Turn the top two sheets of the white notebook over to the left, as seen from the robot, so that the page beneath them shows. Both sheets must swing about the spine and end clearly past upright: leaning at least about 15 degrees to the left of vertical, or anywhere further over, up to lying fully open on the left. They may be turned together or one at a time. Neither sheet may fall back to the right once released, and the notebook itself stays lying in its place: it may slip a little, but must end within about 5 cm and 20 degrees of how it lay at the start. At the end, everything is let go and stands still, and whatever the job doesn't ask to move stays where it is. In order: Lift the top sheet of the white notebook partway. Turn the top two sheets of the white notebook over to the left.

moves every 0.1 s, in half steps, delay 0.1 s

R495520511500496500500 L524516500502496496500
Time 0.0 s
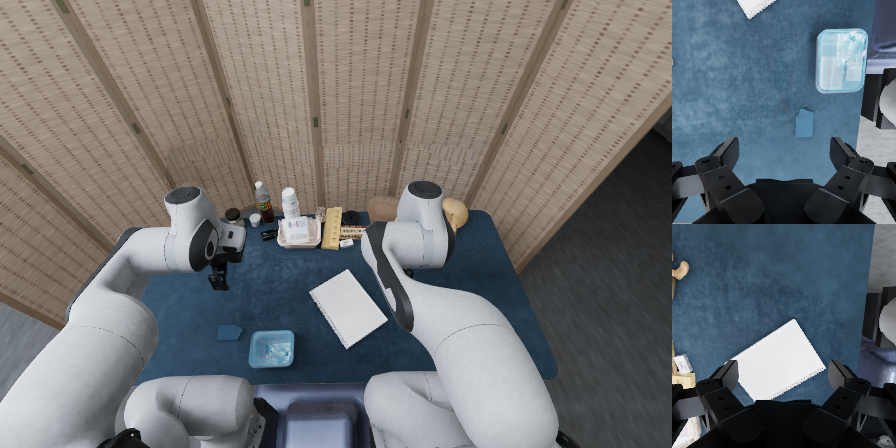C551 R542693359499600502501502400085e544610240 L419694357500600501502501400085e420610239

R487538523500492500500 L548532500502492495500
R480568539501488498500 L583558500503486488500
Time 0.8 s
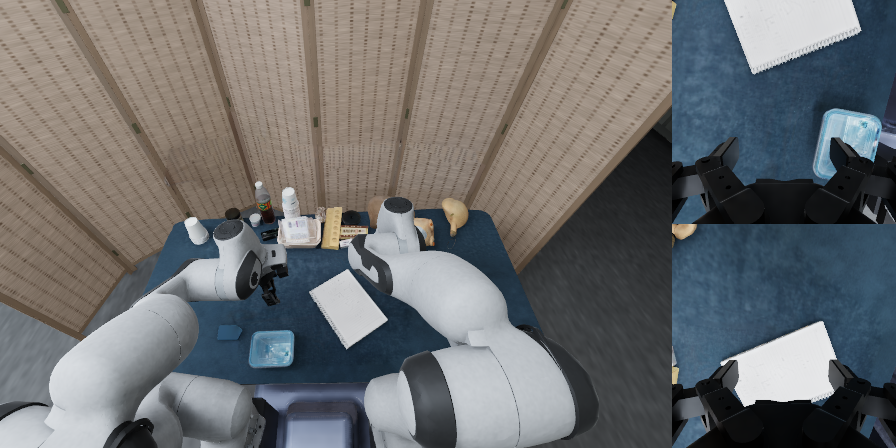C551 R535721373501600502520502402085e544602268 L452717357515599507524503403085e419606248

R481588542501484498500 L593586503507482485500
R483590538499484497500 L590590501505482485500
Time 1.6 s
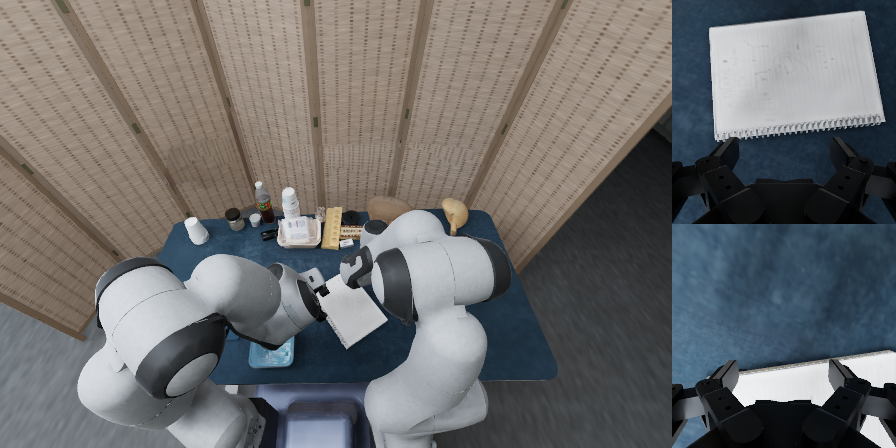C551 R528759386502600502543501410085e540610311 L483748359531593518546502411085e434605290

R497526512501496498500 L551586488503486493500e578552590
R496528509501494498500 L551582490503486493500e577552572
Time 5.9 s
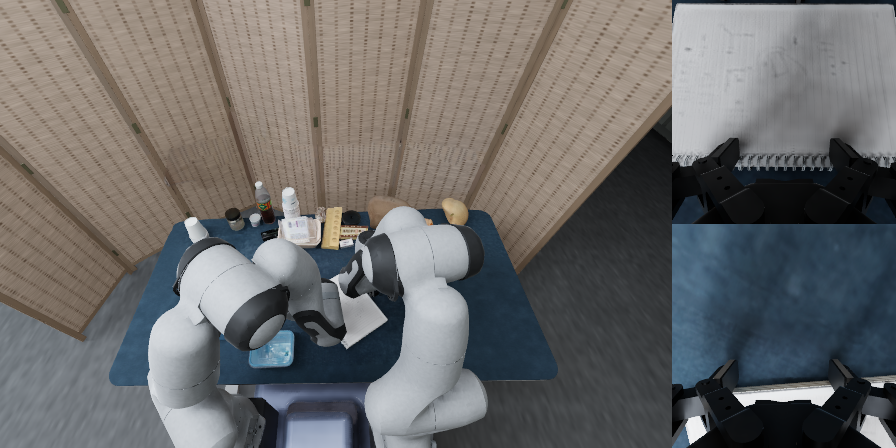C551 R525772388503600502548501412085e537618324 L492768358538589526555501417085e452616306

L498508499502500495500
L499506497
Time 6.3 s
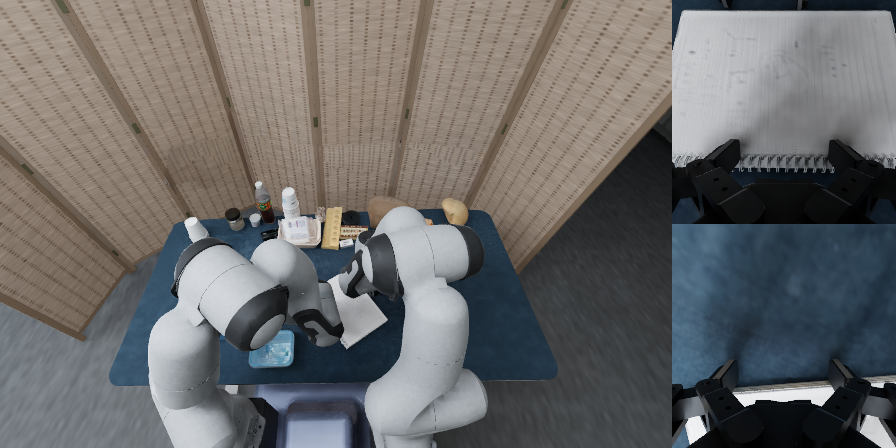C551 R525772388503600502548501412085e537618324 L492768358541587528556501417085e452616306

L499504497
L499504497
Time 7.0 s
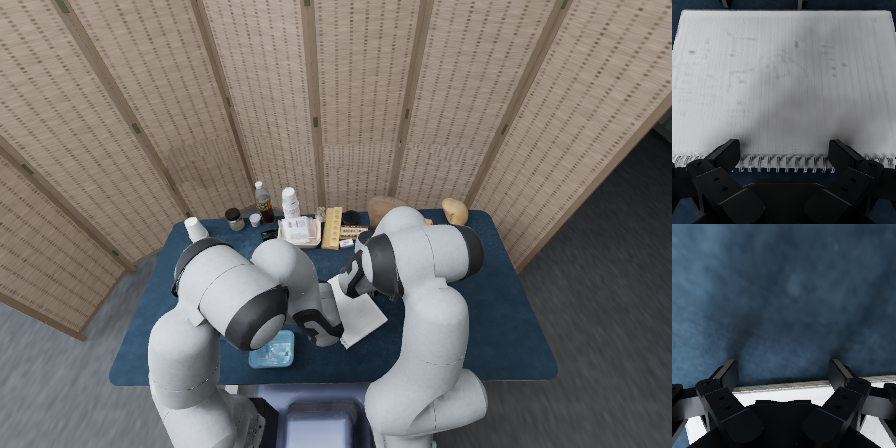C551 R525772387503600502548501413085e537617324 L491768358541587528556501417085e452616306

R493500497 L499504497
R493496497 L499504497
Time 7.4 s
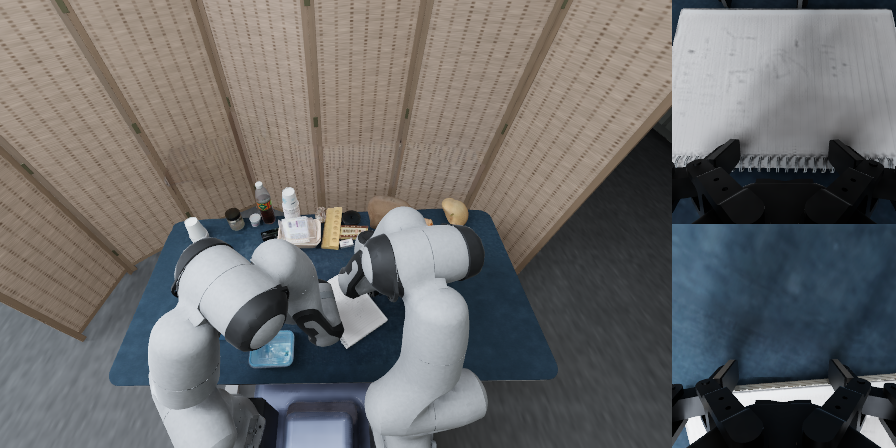C551 R525771387503600502548501413085e537617323 L491768358541587528556501417085e452616306

R490478493492500514500 L499504497
R488480492484502526500 L501504498
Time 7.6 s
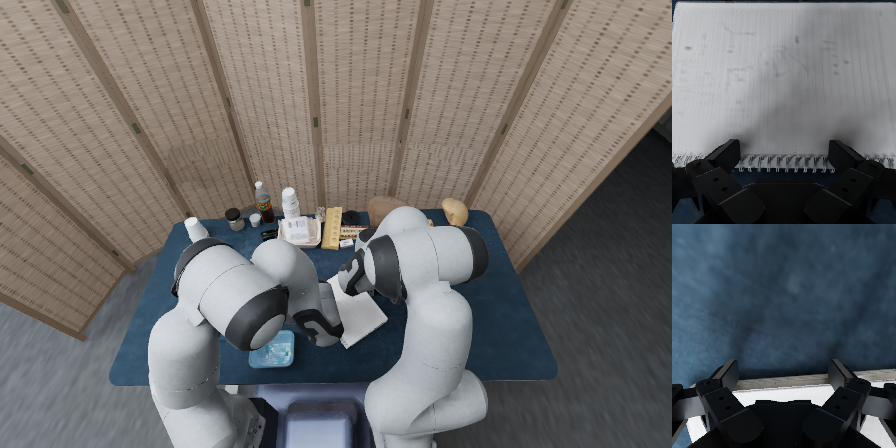C551 R525769387501600501548500413085e539616321 L491768358541587528556501417085e452616306

R486482492479500532500 L501504498
R484480491475500535500 L501504498
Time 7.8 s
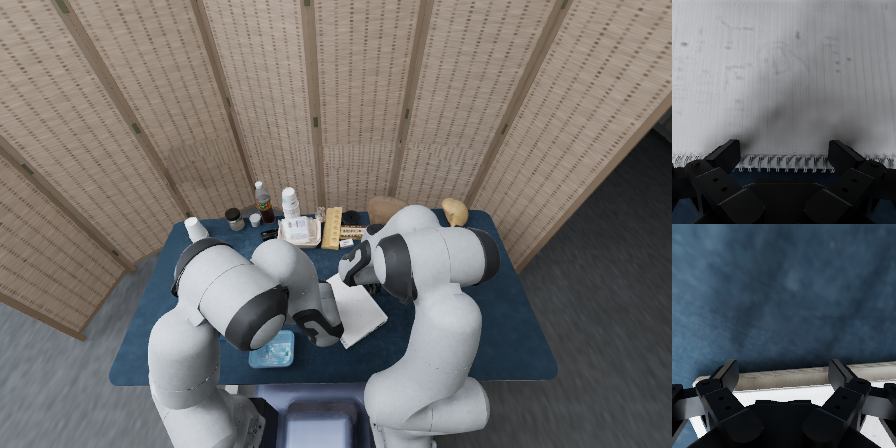C551 R524766386488599493548500412085e545615320 L491768358540587528556501417085e452616306

R484480493476500533500 L501504498
R482482492479500532500 L501504498
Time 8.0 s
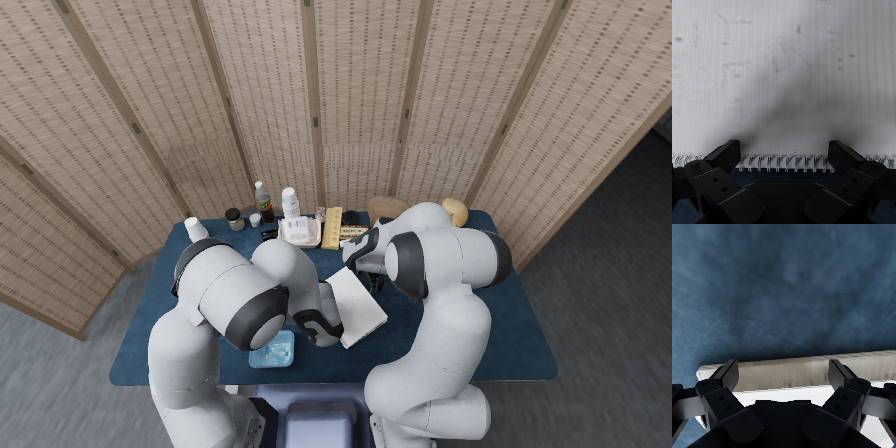C551 R523763386477596485548498412085e549615321 L491768358540587528556501417085e452616306

R482482492478500534500 L501504498
R485490493488500521500 L501504498
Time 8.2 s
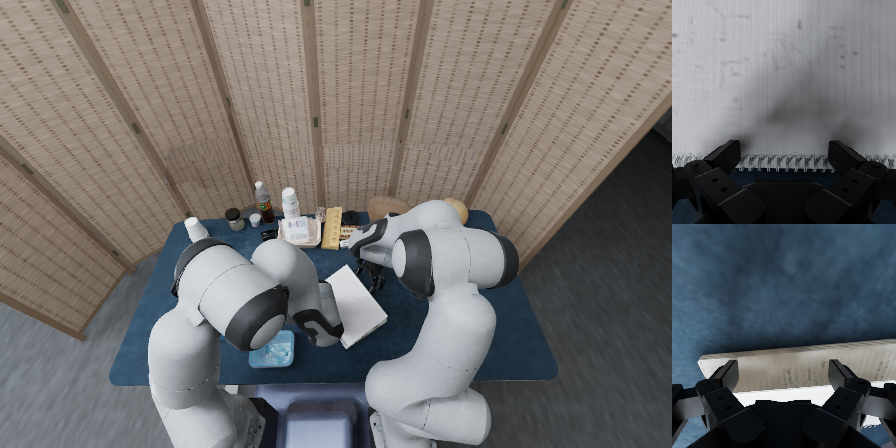C551 R523762385469593479548497413085e551616321 L491768358540587528556501417085e452616306

R488500497497500507500 L501504498
R490504498 L501504498
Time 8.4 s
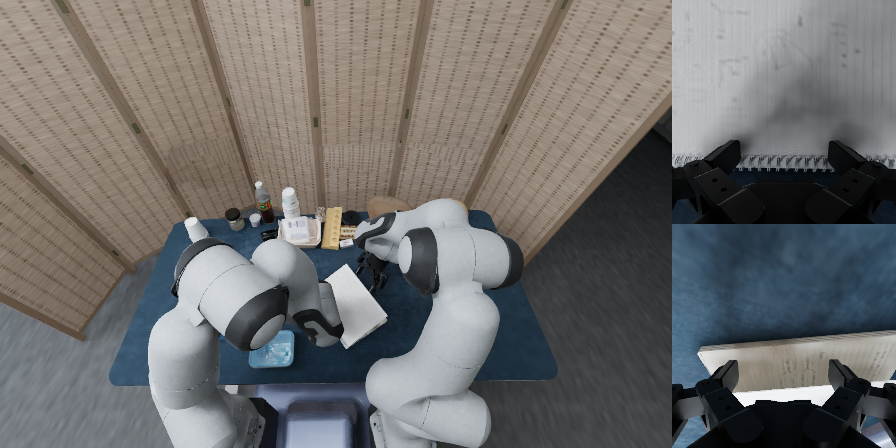C551 R522761385463590476549497413085e554617322 L491768358540587528556501417085e452616306

R490500498 L501504498
R496500498 L503504499
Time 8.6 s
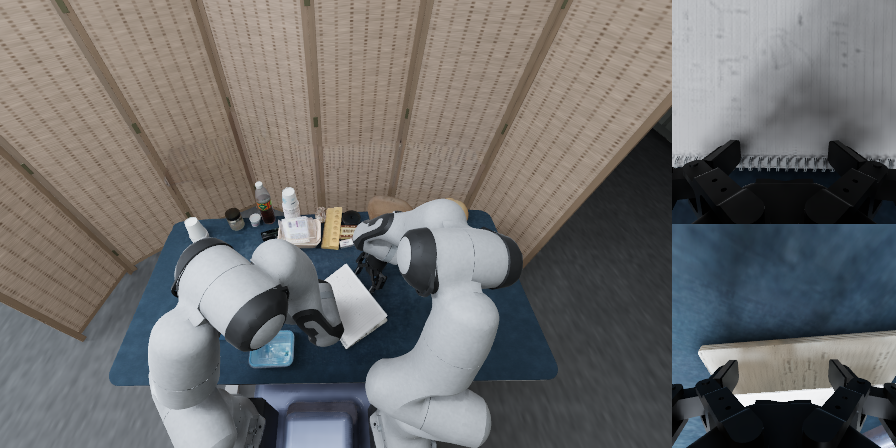C551 R522761385464590477549497413085e553617322 L491768358540587528556501417085e452616306

R496502498 L503504499
R496502498 L501504498
R496502498 L503504499
L503504499
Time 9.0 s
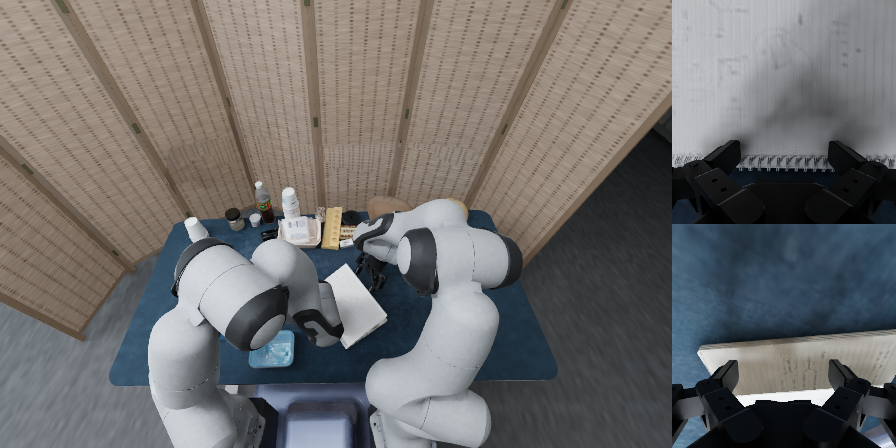C551 R521761385463590476549497413085e553617322 L491768358540587528556501417085e452616306

L503504499
L503504499
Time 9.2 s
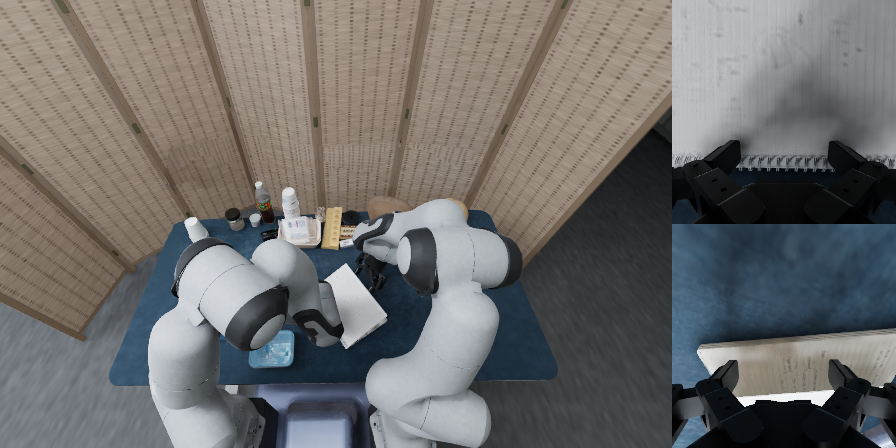C551 R521761385463590476549497413085e553617322 L491768358540587528556501417085e452616306

L503504499
R496484500495500506500 L498484495
R495466498490500513500 L493462492
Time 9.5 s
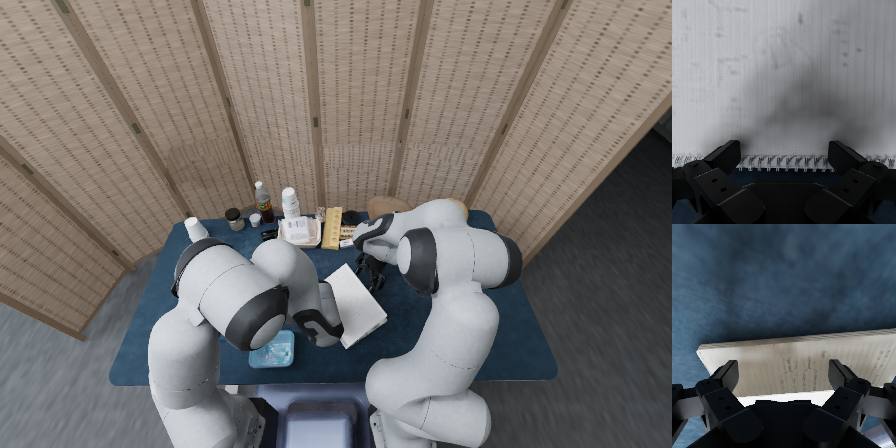C551 R521761384463590476548497413085e553617322 L491768358540587528556501417085e451615305

R483440490492498514500 L461434498
R475428482496500509500 L433418507499500502500
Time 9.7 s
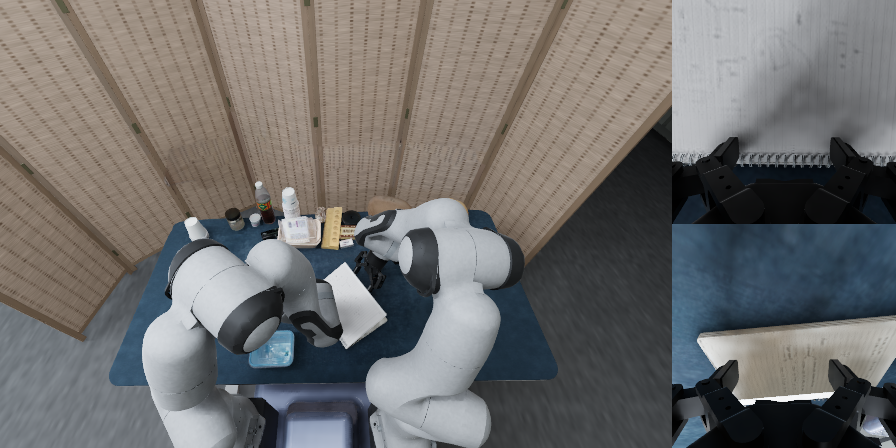C551 R519755384457586472549496413085e553615320 L489762357540587527556501417085e446612301

R452424465 L406422512495500506500
R446430460 L405428510491502509500
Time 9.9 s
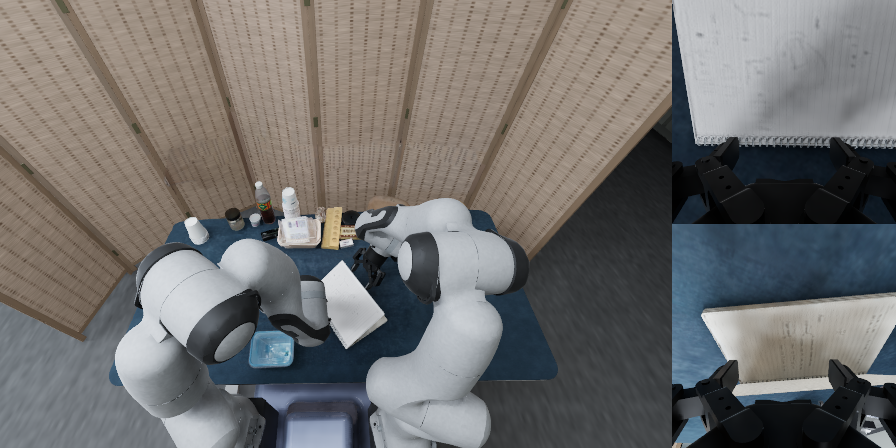C551 R514747381455585471549496413085e550612314 L479754360538588527556501417085e438607296

R441440456 L397440508487502514500
R436446453 L379442511485500519500e408474408
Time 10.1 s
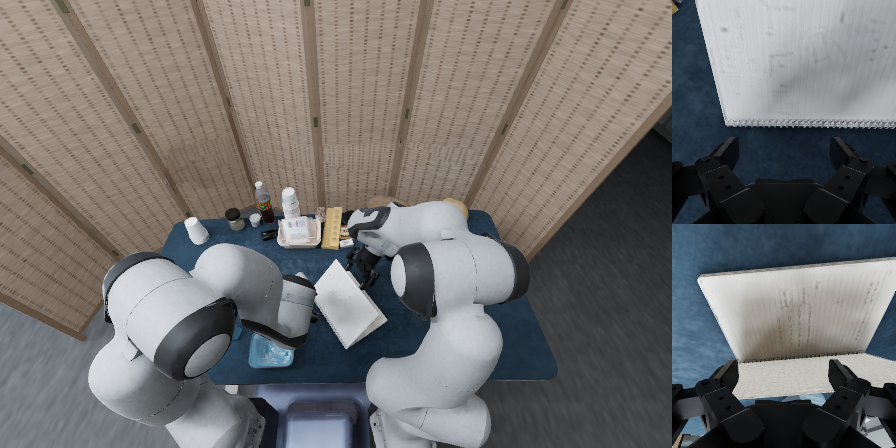C551 R507740376455585471549496413085e546608307 L471749360535590524555501417085e432604290

R429458448501500498500 L361446516483500523500e412480403
R424466446502500496500 L344446515481500527500e424486397
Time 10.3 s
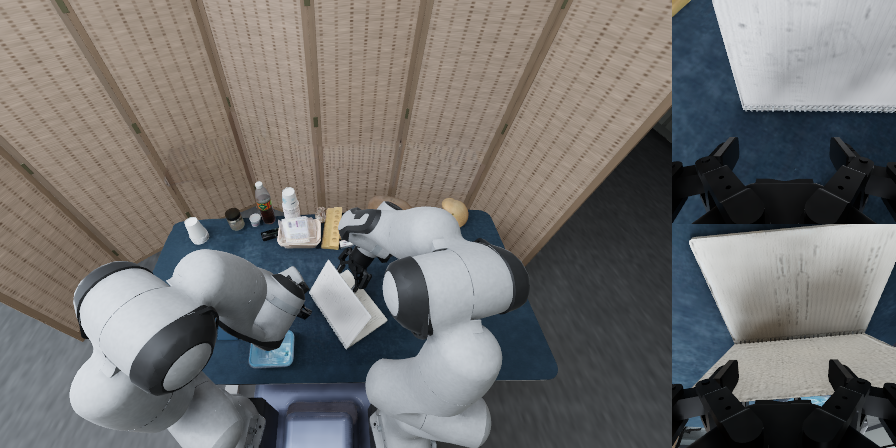C551 R501737372456585471549496413085e543606302 L466747362533592522555501417085e428603286

R420482444505500494500 L328450512480500530500e442490401
R421490447508500493500 L314456508478498534500e461494412
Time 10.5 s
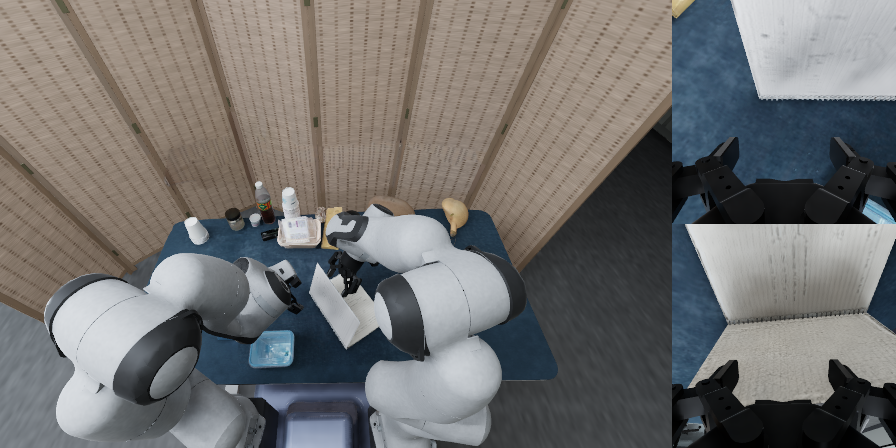C551 R490733365457586472549496413085e537604294 L456742365529594519555499416085e422602281

R425502448508500488500 L314464503480498535500e478498428
R431508453508502488500 L321470502480498535500e490500449
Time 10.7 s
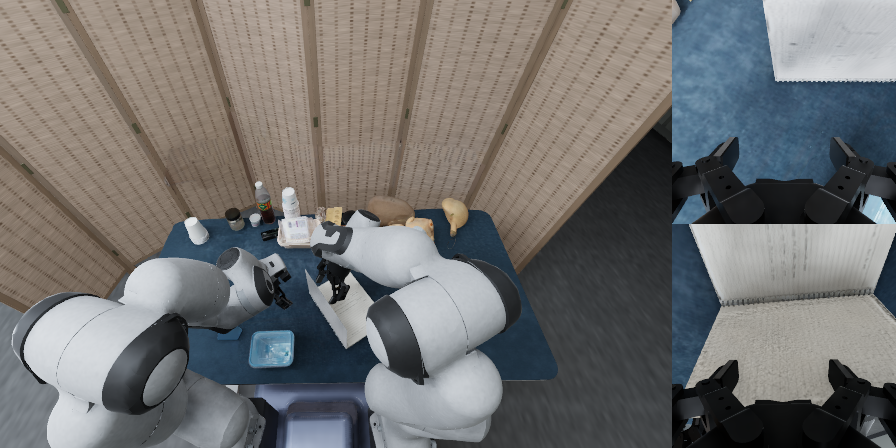C551 R484733360460588473549496413085e535603289 L448740366525596515554499416085e420602277

R447490467509502489500 L352478501483498527500e498500471
R463472475509500489500 L402484504489498519500
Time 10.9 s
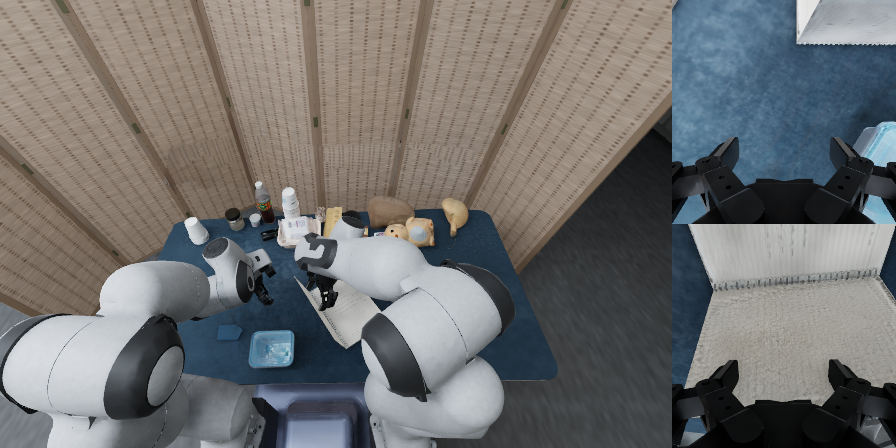C551 R475734354464590476549496413085e532603284 L427737366512599508555500417085e419602273

R481450489508500488500 L458494505496500509500
R487450490505500489500 L479498502498500505500
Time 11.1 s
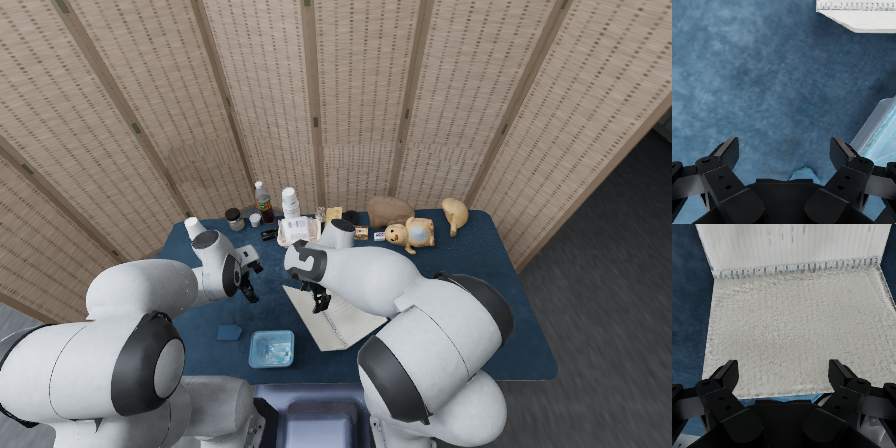C551 R473730353467592479549497413085e531603279 L423737367510599507555500417085e419602272

R498458499505500494500 L482498501
R504468502 L487496500
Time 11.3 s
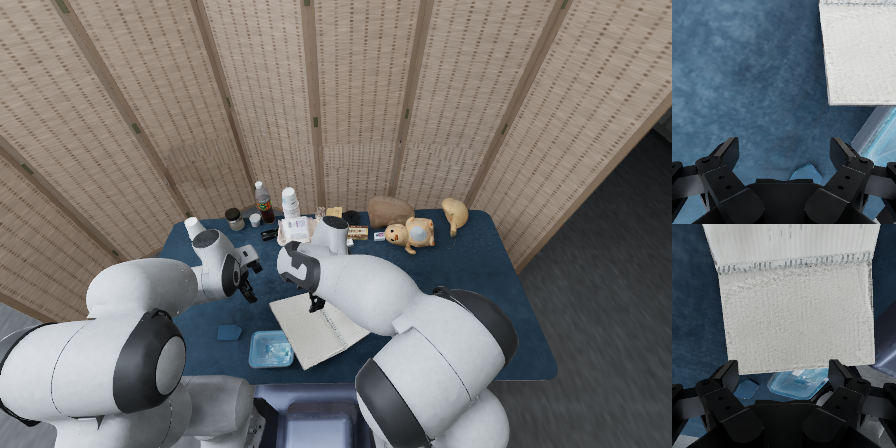C551 R471726352470593481548497413085e530603273 L421737367509599506556500417085e419602273

R506484501
R505494502
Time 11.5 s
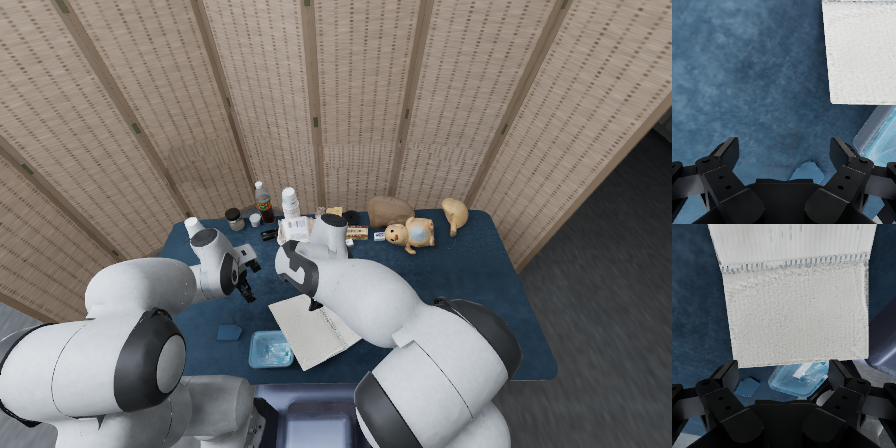C551 R471723352470594481548498412085e529603270 L420736368508599506556500417085e419602273

R504498502
hold
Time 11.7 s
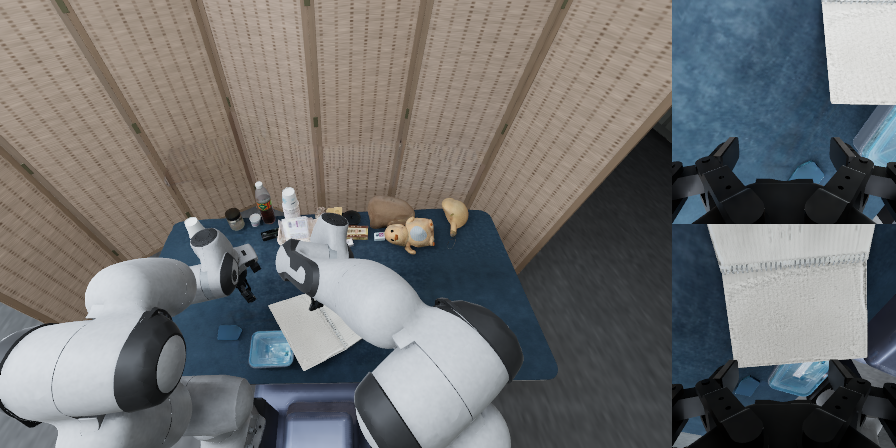C551 R472723352470594481548498412085e529603270 L420736367508599506556500417085e419602273

hold
hold
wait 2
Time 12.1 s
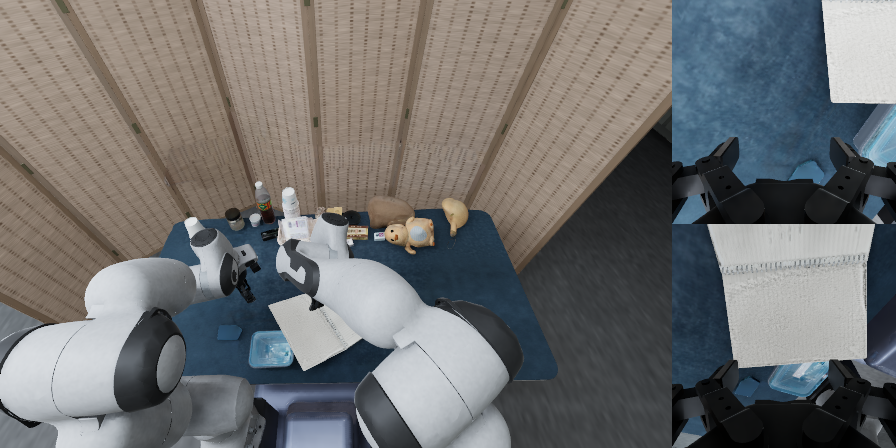C551 R472723352471594481548498413085e529603270 L420736367508600506556500417085e419602273

hold
hold
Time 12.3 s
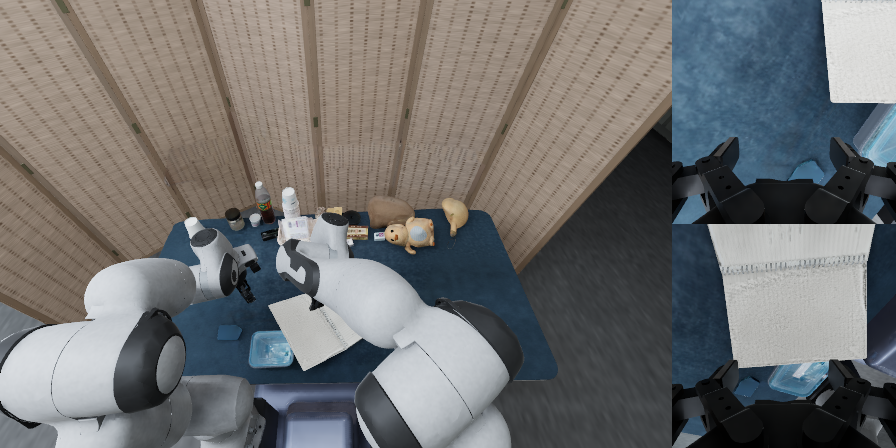C551 R472723352471594481549498413085e529603270 L420736367508600506556500417085e419602272

hold
hold
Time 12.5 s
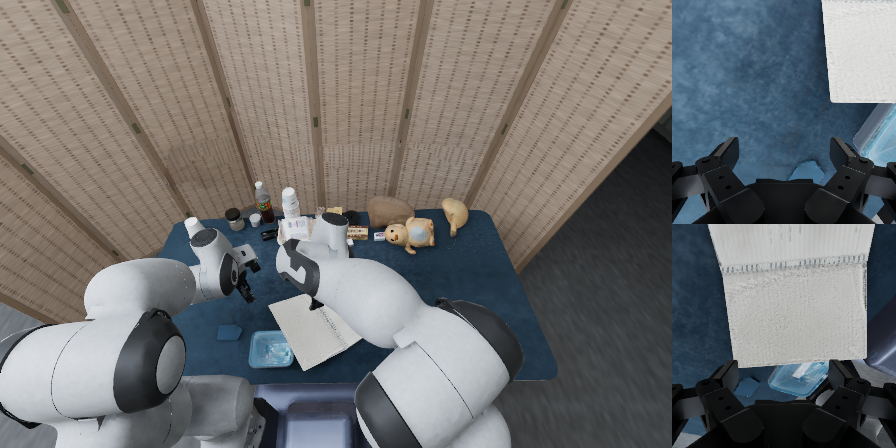C551 R472723352471594481549498413085e529603270 L420736367508600506556500417085e419602272

hold
hold
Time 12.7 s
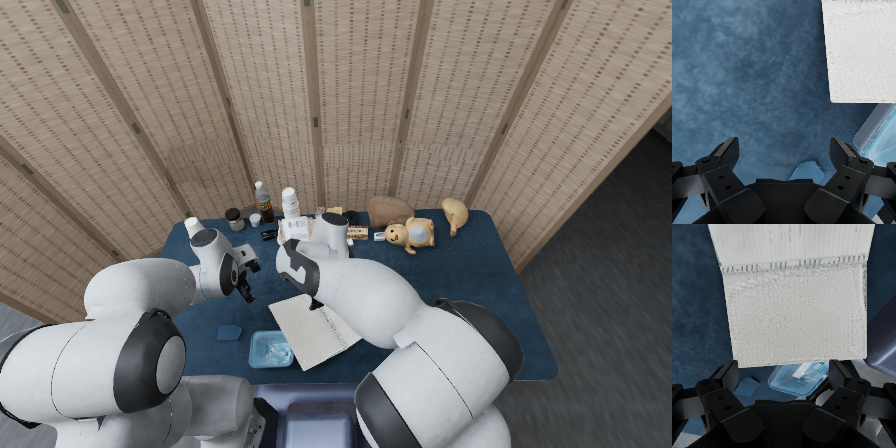C551 R472723352471594481549498413085e529603270 L420736367508600506556500417085e419602272

hold
hold
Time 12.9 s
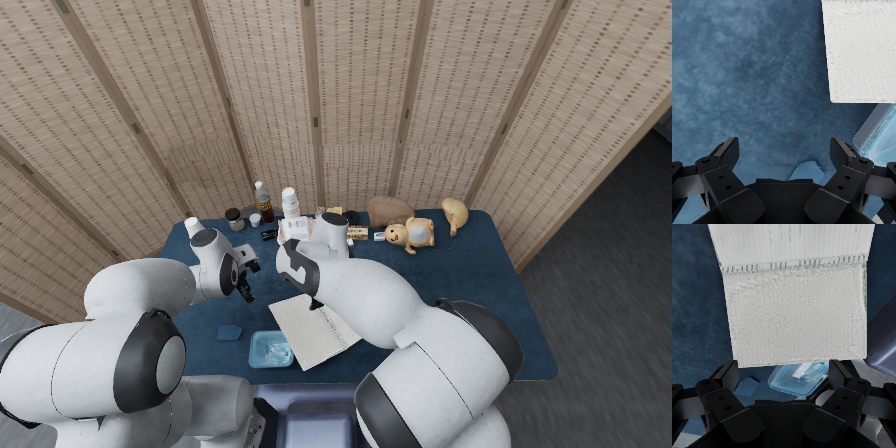C551 R472723352471594481549498413085e529603270 L420736367508600506556500417085e419602272

hold
hold
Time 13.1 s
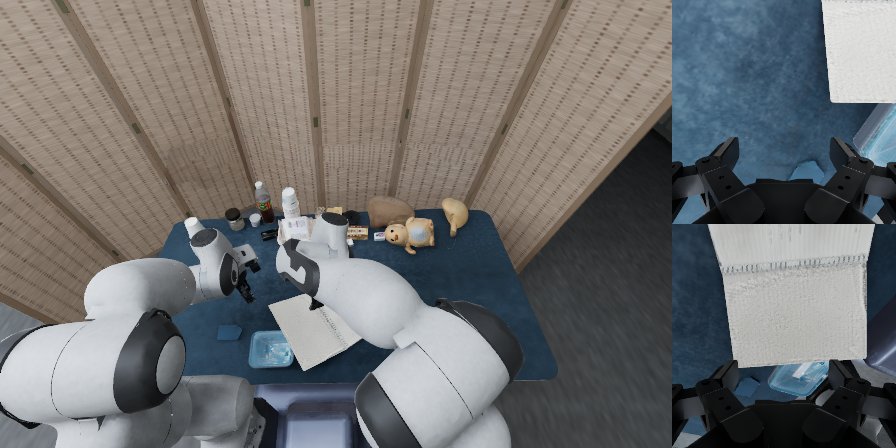C551 R472723352471594481549498413085e529603270 L420736367508600506556500417085e419602272

hold
hold
